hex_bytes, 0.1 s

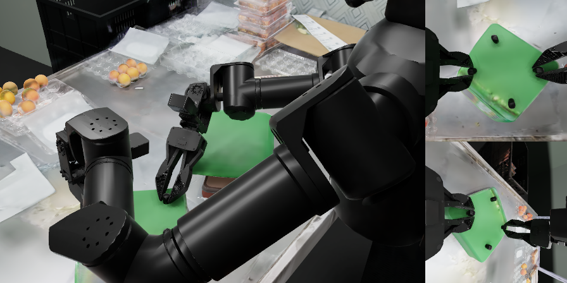R -106 776 807, -33 59 -73, -91 1 42, 18. L -239 773 685, -2 100 -3, 65 -1 -76, 18. Camera 878, 0 61 80, 100 0 0

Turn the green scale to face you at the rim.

7F080180E80180C806FFF7FC800813800800800FFF
